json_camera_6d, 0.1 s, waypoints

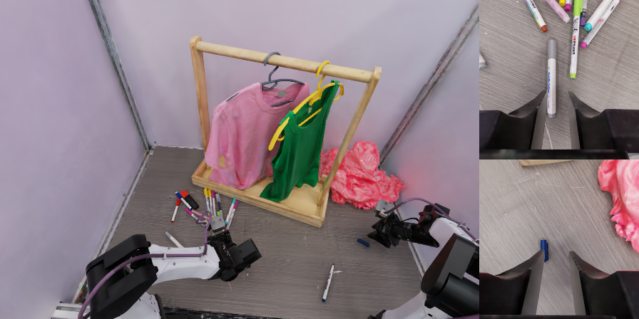R 470 253 847, -55 4 84, 59 -69 42, 32. L -65 310 829, -23 -11 97, 94 -28 19, 28. Camera 864, 1 -69 -73
{"right": {"position": [0.470, 0.253, 0.847], "rotation": [-0.592, -0.722, -0.358, 0.591, -0.691, 0.417], "gripper": 0.032}, "left": {"position": [-0.065, 0.310, 0.829], "rotation": [-0.254, -0.952, -0.173, 0.939, -0.285, 0.190], "gripper": 0.028}}

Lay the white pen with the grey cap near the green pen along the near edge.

{"right": {"position": [0.470, 0.253, 0.847], "rotation": [-0.594, -0.719, -0.361, 0.590, -0.694, 0.413], "gripper": 0.032}, "left": {"position": [-0.078, 0.335, 0.849], "rotation": [-0.170, -0.977, -0.126, 0.936, -0.200, 0.290], "gripper": 0.028}}
